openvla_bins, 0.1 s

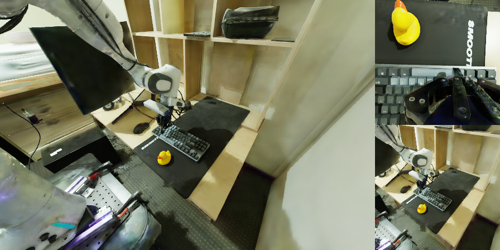R -144 37 698, -23 88 41, -78 -42 46, 0. Camera 552, -1 -76 -65

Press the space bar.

130 133 130 128 128 128 0
